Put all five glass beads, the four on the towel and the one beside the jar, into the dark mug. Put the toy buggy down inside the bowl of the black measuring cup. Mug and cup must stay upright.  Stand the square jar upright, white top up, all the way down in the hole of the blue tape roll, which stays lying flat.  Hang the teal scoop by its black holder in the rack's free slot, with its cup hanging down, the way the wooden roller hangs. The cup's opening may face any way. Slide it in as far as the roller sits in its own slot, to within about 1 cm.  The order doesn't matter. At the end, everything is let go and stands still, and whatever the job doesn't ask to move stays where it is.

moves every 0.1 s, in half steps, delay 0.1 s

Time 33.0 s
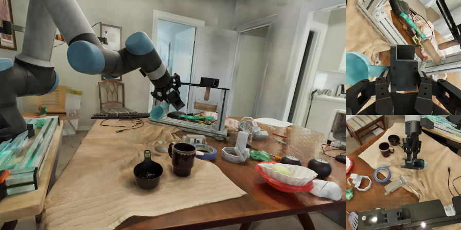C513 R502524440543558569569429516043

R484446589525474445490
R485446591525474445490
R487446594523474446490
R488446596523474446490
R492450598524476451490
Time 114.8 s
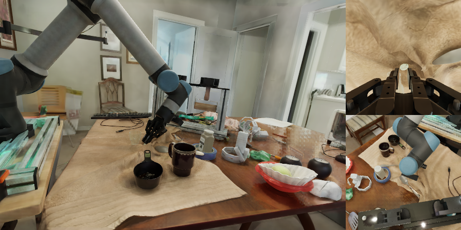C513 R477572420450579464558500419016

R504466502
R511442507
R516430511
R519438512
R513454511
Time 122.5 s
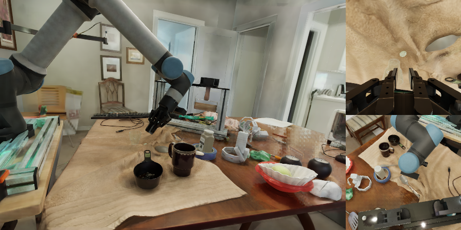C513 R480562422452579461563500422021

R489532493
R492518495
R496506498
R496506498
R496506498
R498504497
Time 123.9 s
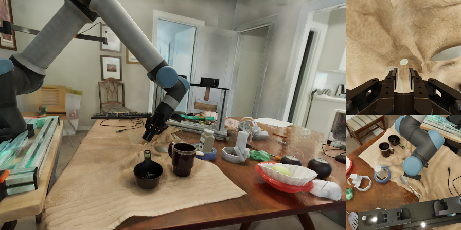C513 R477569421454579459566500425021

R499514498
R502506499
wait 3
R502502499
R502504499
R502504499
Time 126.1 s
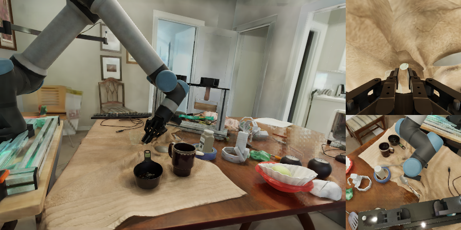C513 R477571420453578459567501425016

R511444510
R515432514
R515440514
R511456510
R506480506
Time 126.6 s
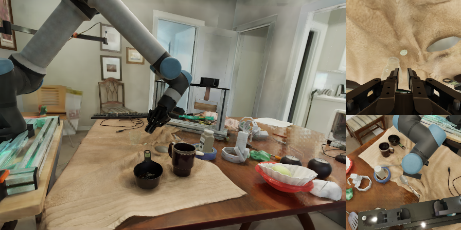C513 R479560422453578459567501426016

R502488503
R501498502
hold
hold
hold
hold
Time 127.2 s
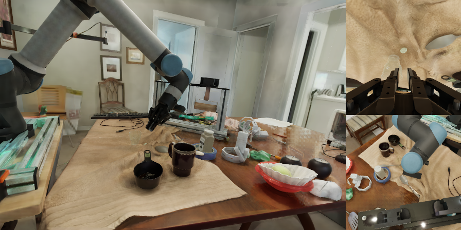C513 R480558423453578459567501426016

R502508499504510500505
R506516499511520498505
R509528495516530500505
R506536491519534500500
R495542489514526501500
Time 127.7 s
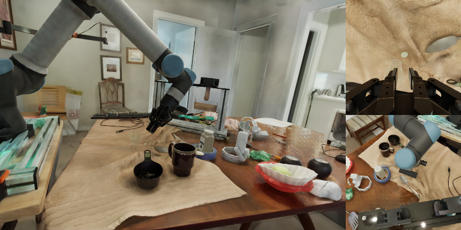C513 R481561422449581471557506418021

R487540489507516500500
R487526494
R492514495
R498506497
R498506497
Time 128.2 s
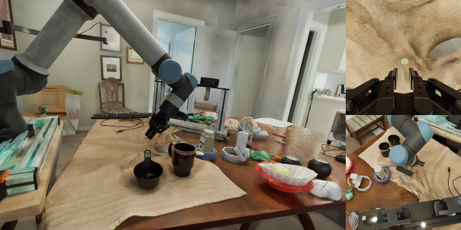C513 R480566421447582480548510413021

R498504497
R498504497
R499504498
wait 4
R490514495
R482528490500498500500
R482532490
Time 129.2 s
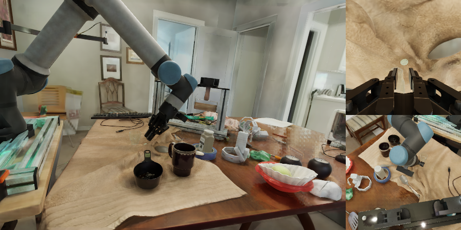C513 R479568421447582480548510413021

R490524495
R494514501
R493510504
R492504510
R491502512
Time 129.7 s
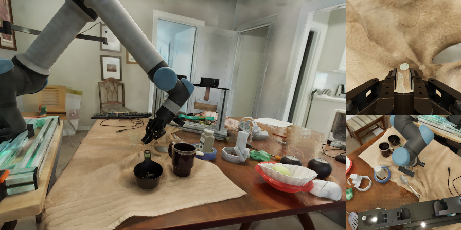C513 R476572420447582480549510413021

R490498515
R491498517
R491498517
R491496517
R494496513
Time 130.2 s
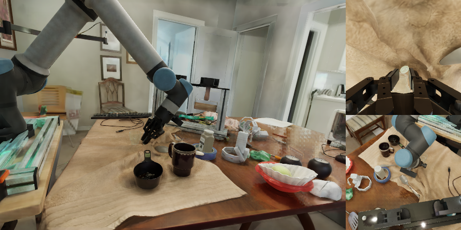C513 R475573423447582480549510413021

R496496509
R499498505
R499498505
R499498503
hold
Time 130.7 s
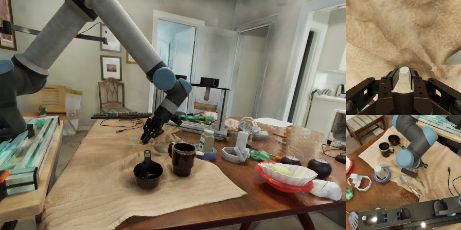C513 R474572424447582480549510413021

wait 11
R500498500502500499495
R500498500502500499495
hold
hold
R504486500
R507470500
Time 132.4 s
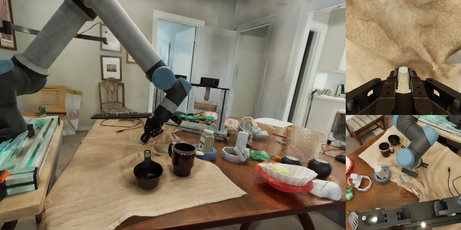C513 R474572424447583480549511413016

R520450506
R532438511
R535446512
R527460509
R515480505
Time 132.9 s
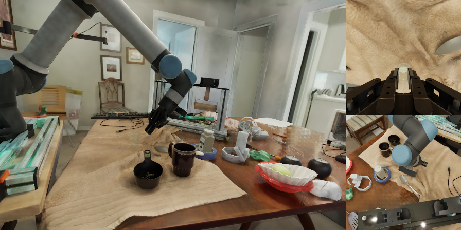C513 R479562425447582480549511414016

R507490503
R503496501
R503496501
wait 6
R502488496
R505478492501500497500
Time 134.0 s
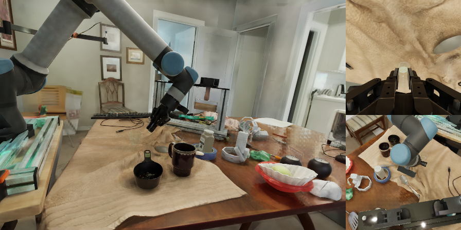C513 R480559426447583480549511414016

R527470460504500488500
R546470430508500479500
R566470397512502469500
R570472388513502467500
R573474381513500464500
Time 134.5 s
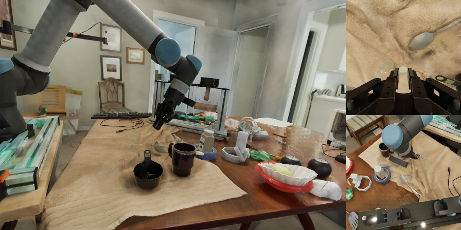C513 R489553413460590486549508413016

R572476384512500465500
R574478383513500464500
R574482383513502464500
R566490392513500467500
R559500404510500470500
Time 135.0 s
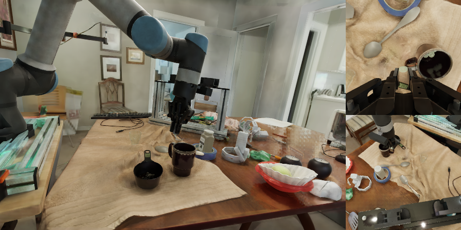C513 R509547384491600497549502413016

R538514435507500481500
R522524459505500490500
R503524486
R499516494
R495510499
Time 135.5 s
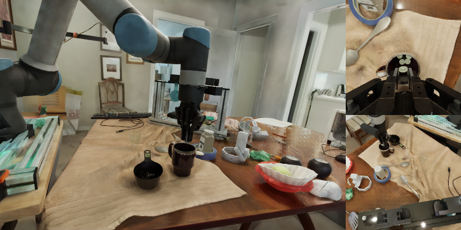C513 R514549375500600500549500413016

R496510498
R496510498
R497506499
hold
hold
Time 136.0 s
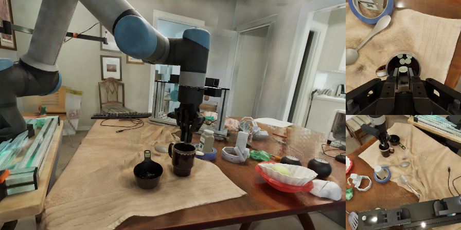C513 R514550375500600500549500413016

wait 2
R500516500
R500532500
R500542500
R500542500
R500536500
R498532501
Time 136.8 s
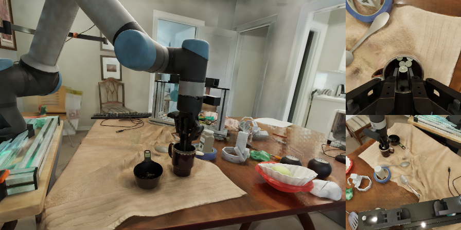C513 R514557375500600500549500413016

R498518501
R498508501
hold
hold
R500500500498500501505
R500498500498500501505
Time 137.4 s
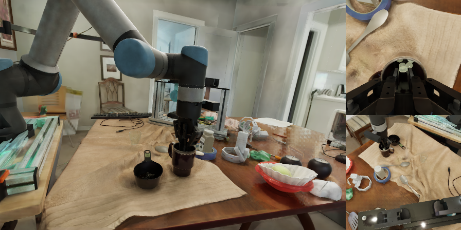C513 R514560375500600500549500413016

R500498500500500500505
hold
hold
hold
hold
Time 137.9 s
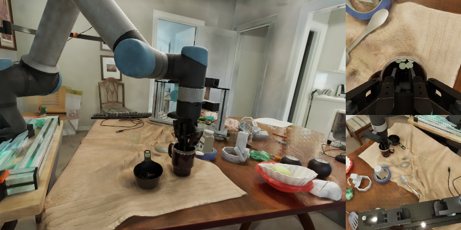C513 R514560375499600500549501413021

R502472499
R502446499
R502408499
R502388499
R502400499
R502426499
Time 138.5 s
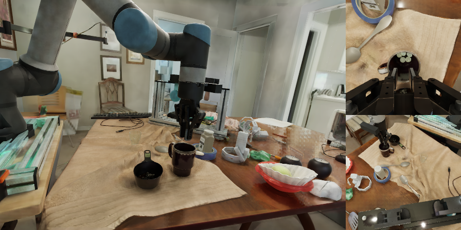C513 R514544375499600500549501413021

R502466499
R502482499
hold
hold
hold
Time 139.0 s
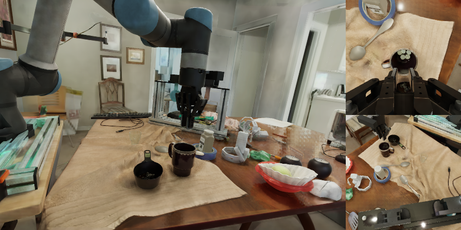C513 R514537375499600500549501413021

hold
hold
hold
hold
hold
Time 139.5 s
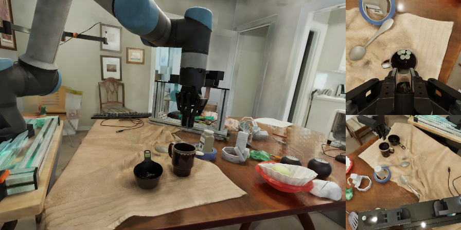C513 R514537375500600500549500413021

hold
hold
hold
hold
hold
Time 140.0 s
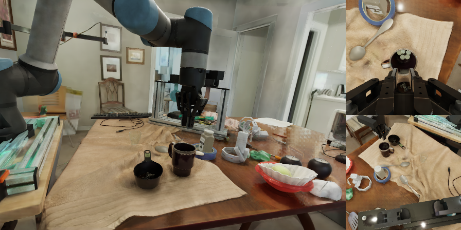C513 R514537375500600500549500413021

done
